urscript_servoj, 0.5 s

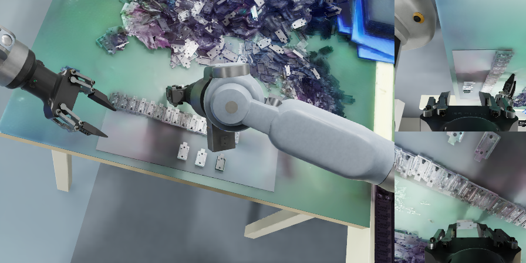R joints -6 67 -51 84 -74 27 -58, 565 -12 9, 49 9 -87, -18 98 0, 36. L joints -12 -44 72 -61 129 23 -73, 456 145 93, -25 -78 -57, 95 -30 0, 54. Camera 152 201 864, 33 -26 -90, -9 -96 25
servoj([-0.1085, 1.1680, -0.8957, 1.4693, -1.2945, 0.4790, -1.0124]) # right
rq_move(165) # right
servoj([-0.2066, -0.7614, 1.2509, -1.0694, 2.2467, 0.4063, -1.2783]) # left
rq_move(123) # left

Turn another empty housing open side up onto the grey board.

servoj([-0.2488, 0.8854, -0.6347, 1.6531, -0.8543, 0.3687, -0.9036]) # right
rq_move(255) # right
rq_move(122) # left
